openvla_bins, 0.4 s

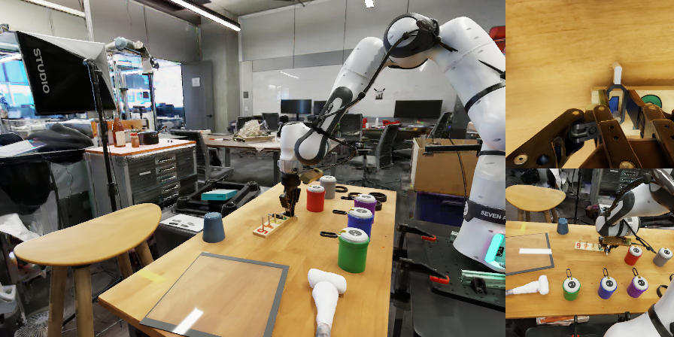R 147 172 1009, 1 97 23, -58 19 -79, 19. Camera 426, -1 -97 -23

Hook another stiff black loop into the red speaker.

126 116 127 128 128 129 0
